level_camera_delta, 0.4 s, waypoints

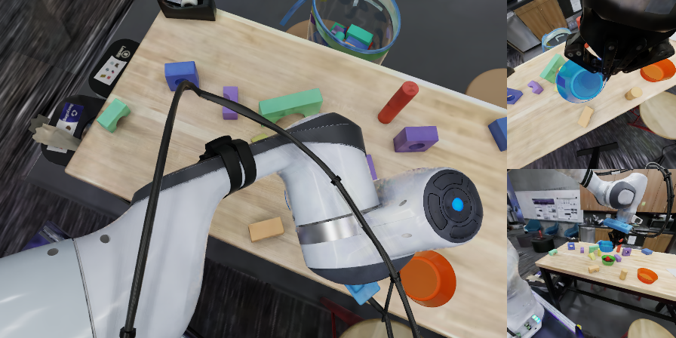R 152 673 120, -10 98 14, 65 18 -74, 3. Camera 876, 0 95 30, 100 0 0

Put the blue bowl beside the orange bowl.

R622532458502558504497
